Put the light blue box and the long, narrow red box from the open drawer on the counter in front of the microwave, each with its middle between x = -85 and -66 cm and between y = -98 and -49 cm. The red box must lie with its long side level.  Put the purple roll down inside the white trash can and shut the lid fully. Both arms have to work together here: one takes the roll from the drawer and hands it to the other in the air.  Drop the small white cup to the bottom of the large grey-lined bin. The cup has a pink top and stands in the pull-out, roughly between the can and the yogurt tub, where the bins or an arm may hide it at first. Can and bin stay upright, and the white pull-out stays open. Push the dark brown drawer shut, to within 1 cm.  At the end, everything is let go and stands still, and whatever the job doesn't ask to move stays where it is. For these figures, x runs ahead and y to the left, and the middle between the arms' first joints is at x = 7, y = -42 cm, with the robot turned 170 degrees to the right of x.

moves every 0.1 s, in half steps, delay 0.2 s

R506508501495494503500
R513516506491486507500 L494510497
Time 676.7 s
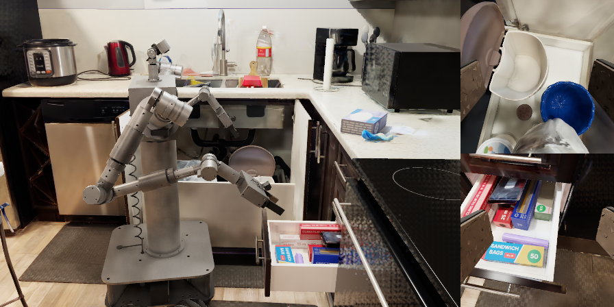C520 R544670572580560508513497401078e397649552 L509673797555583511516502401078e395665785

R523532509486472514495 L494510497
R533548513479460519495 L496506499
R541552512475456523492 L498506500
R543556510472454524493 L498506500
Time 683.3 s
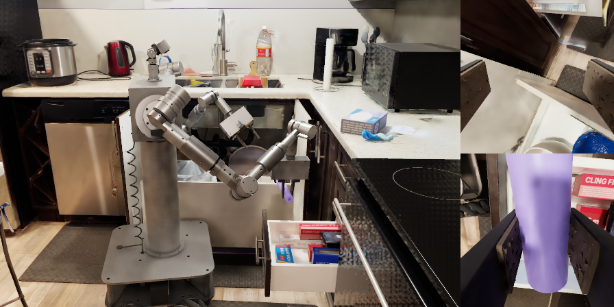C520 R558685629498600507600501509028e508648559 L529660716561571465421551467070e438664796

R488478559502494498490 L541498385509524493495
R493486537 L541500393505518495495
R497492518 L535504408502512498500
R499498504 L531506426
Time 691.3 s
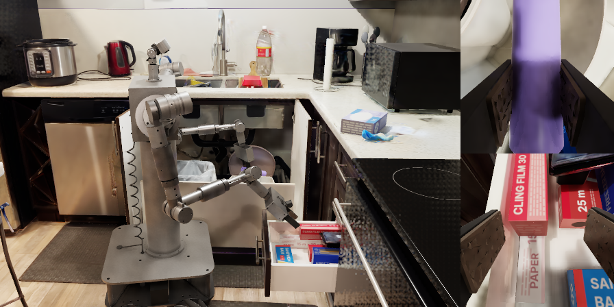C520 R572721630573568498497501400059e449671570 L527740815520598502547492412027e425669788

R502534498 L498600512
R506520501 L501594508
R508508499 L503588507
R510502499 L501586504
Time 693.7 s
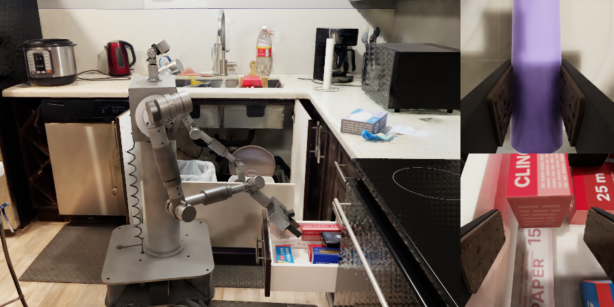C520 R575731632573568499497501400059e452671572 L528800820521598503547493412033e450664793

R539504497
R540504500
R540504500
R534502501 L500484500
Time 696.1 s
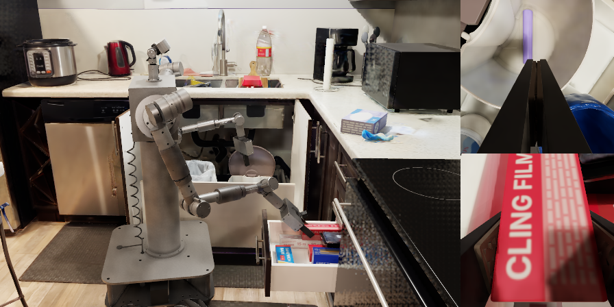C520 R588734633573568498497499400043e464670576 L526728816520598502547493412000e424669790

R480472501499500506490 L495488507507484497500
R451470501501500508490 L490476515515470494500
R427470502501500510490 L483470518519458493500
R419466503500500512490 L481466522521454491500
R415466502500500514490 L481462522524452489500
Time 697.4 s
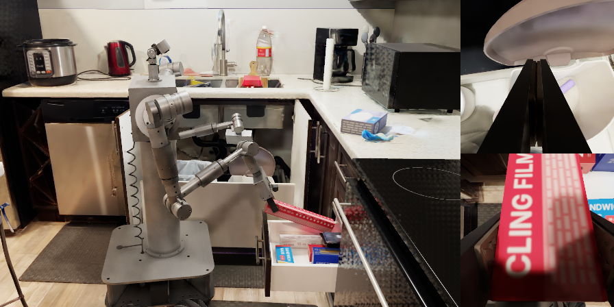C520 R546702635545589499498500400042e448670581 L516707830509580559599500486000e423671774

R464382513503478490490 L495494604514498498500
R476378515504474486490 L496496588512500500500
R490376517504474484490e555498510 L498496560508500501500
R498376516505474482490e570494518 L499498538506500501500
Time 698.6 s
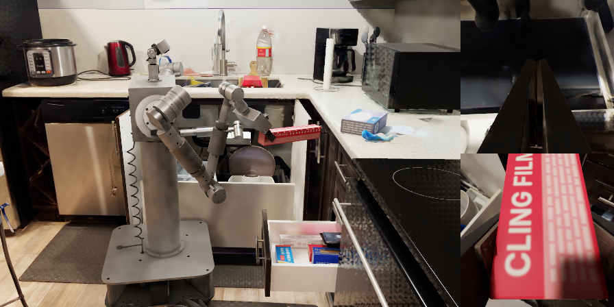C520 R540629644558572538552503415042e480661598 L514714858505570571600500493000e422669786

R586422534506480489490 L503514420482500501500
R603448541503484494490 L506518414480500501500
R611476542500490500490 L517534409471500502500
R615492543498494500490 L527550407465500503500
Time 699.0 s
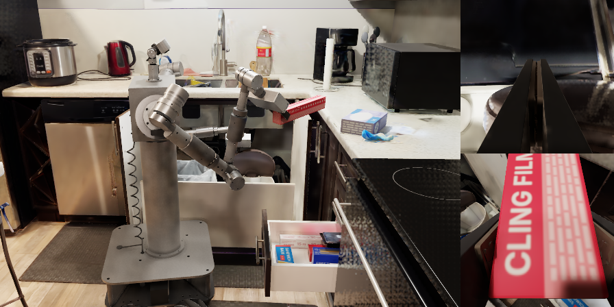C520 R557606651557562554568501427042e499648604 L514717841504579561600499494000e423670778

R617498543498496500490 L537564408461502503500
R619498543498496502490 L543576411459502502500e544496502
R613504546e550456487 L547576424465500501500e545496510
R610502548500496502490e549452485 L547578438469500502500
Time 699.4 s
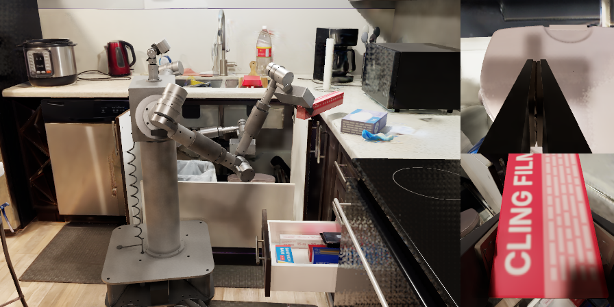C520 R582605660554563556572500430042e509640605 L520729821503593537600499493000e430670773

R593502539 L541564451476500501500
R571502538 L532552462482500501500
R548500529 L519540477492500501500
R530500518 L508528489
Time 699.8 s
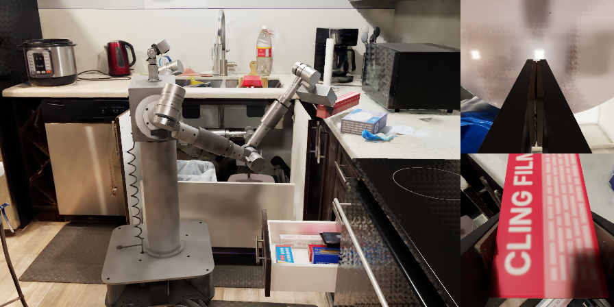C520 R602606669552564556573501432042e517632603 L528743809502598518600499493000e438669774

R515500508e514492486 L501524494
Re511498479 L499520496
L499518496
L501516496
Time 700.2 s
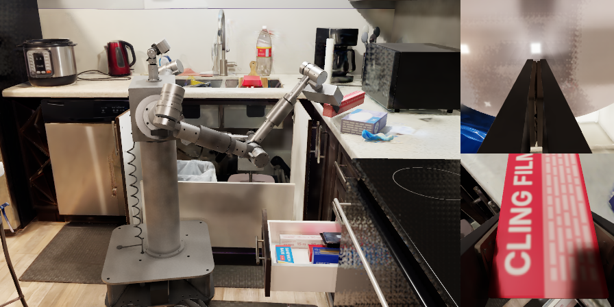C520 R610606673552564557573501432042e520628603 L531750806502599514600499493000e441669775

L500508498
hold
hold
hold
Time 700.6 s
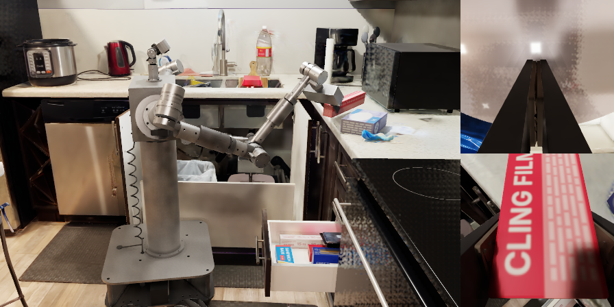C520 R610606673552564557573501432042e520628602 L531753805502599515600499493000e441669774

L500502500
L500504500
L500506498
L500500500
L500500500
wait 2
R498510500495500503490 L495486509
R498520500493500505490 L487472518
R500522498493500505490 L473448533
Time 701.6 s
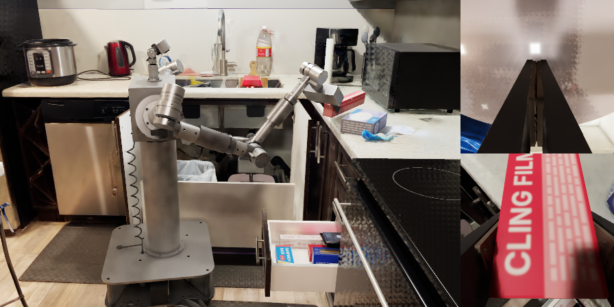C520 R610606673551565556573501432042e520628602 L531753805502599515600499493000e441669775

R498524498493500505490 L467426546
R498518500 L443442546500498502540
R500514500e504504484 L425460542499498504540
R500508500500500502514e506502483 L400488536497498506540
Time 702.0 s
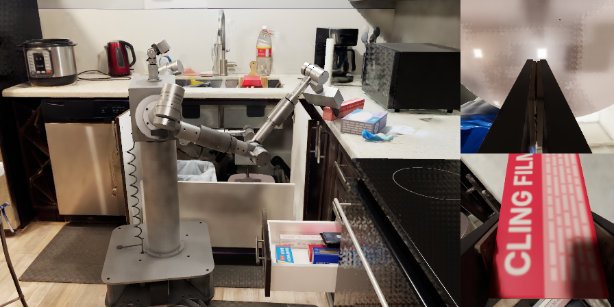C520 R609611672549569554573500432042e521627602 L525741812502599515600499493008e436670776

R500502498500500500509 L378512531495496507540
R500500500500500500514 L373516528495496509526
R500500500500500500511 L369518528497496510506
L383536524490494503500
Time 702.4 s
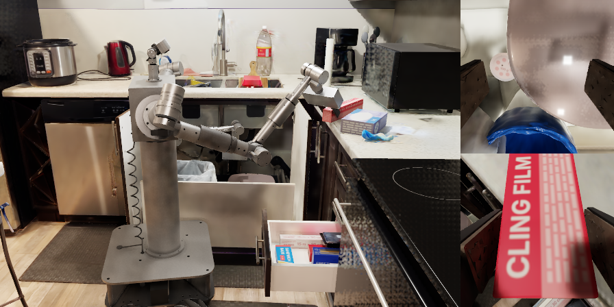C520 R609611673549569554574500432057e522627600 L503739820497599513600503495075e422671777

L392552519480494495500e414488508
L423576513468490481500e429488516
L449598503457486474500
Re506498487 L471598504458486470500
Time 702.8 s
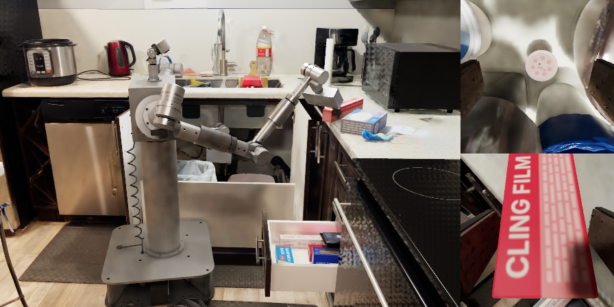C520 R609611673549569554574500432064e522627600 L481748824499600500600501498078e406669777

Re508498485 L488598498456486468500
L494582501461486472500
L498566502469488477500
L500546500480492485500
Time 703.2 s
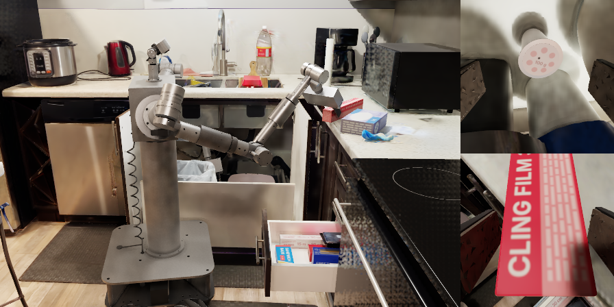C520 R609611673549568554574500432064e522627599 L474770824522593469597480510078e402668783

L502526500487496490500
L500512502495498495500
hold
hold
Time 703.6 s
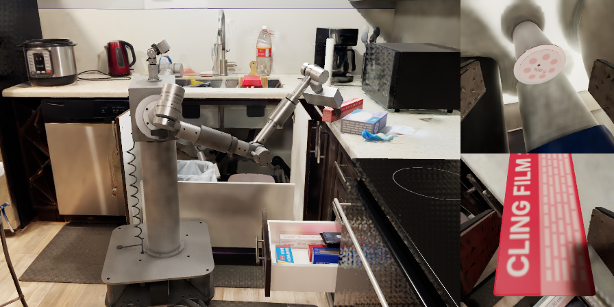C520 R609611673549568554574500432064e522627599 L474778824533585459594472517078e406668790

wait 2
R491488491 L508516499
R482478483 L517534496
R467458465 L525546491
R451444449498498502500 L528554486
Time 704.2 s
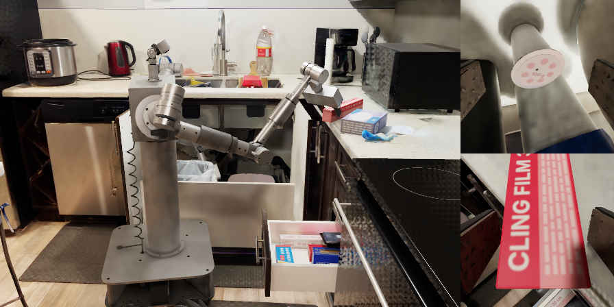C520 R608609672550568554573500432064e523627598 L476781824534585459594471518078e408668792

R434468436493496505500 L527546484
R425494429491494507500 L523540483
R417522428489490508506e499522451 L516534484
R412544425486488512506e494530445 L514526488
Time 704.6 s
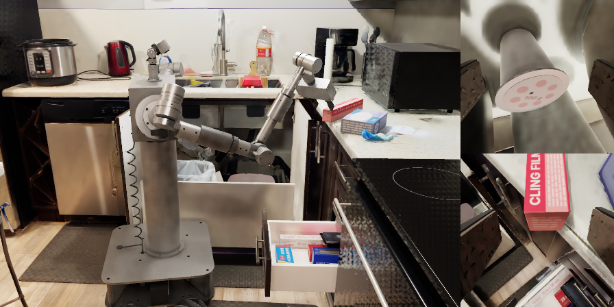C520 R596601661546571553575500434064e524626594 L481791821534584459594471518078e416668795

R412554423484486512506 L510514483
R416556425482486512500 L507502479
R424566425482486512500 L504500474
R430576425482484512500 L504500470e486504484
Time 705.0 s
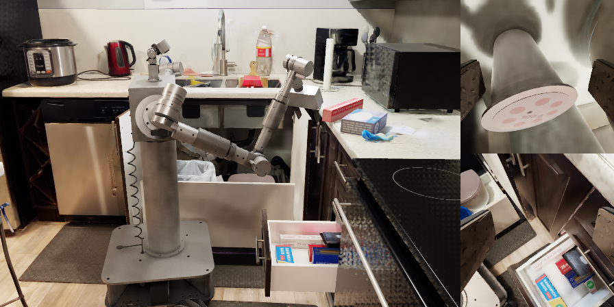C520 R577611645535580548581500441073e522632584 L484796818534585459594471518078e420668796

R445588430482482514500 L504500474e488502486
R457596431482480514500 L501500478
R469606433482480512505 L502502486500500500486
R480612439482478512505 L501502496500500500486
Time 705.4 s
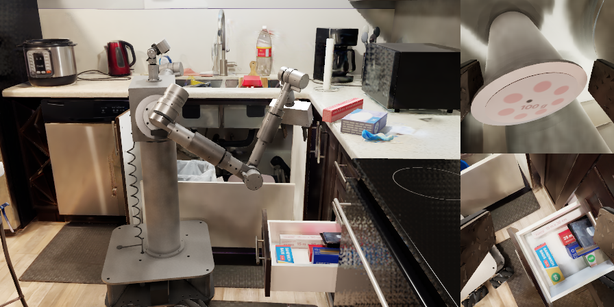C520 R565625632524588542587499451073e517640575 L485795813534584459594471518078e418669793

R486614441480478511500e458530427 L500500500500500500490
R490616442480480511500e459524430 L500500500500500500491
R490616442482480512500 L500500500500500500491
R490616442482478512500
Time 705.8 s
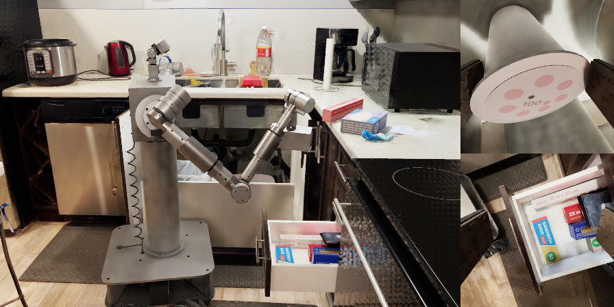C520 R559651616509595530595502468078e507648560 L485796811534584459594471519074e417669791

R490612442482478512500
R490612442482480510500
R490612444482480510500
R492612444482480512500
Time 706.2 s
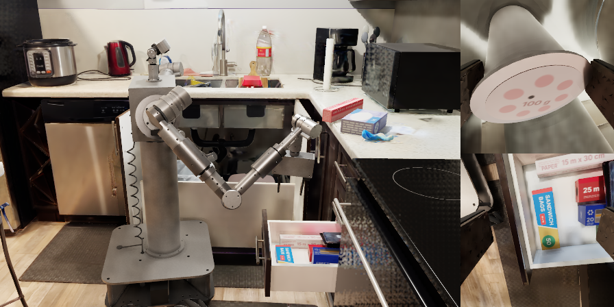C520 R557672606498598520598506483078e500652550 L485796811534584459594471519073e417669791

R497616451484482510500
R498618459487486506500
R504616472491490505500
R507618481493494505500
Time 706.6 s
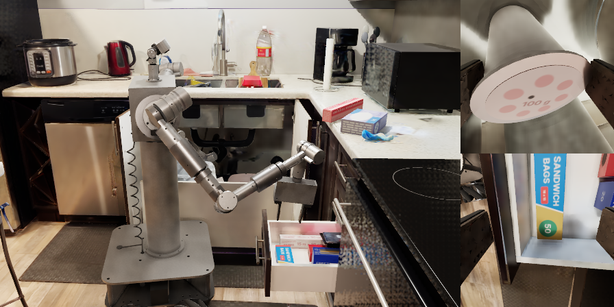C520 R556700594488599506599512498078e494653543 L485796811534584459594471519073e417669791

R509598491
R510580497
R506556499
R504534501
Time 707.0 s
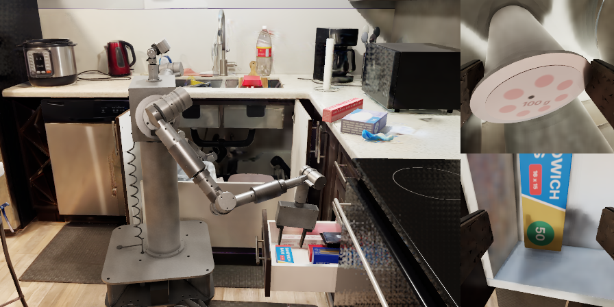C520 R558723590486599501599514501078e492655544 L485796811534584459594471519073e417669791

R502516500
R500504500
hold
hold
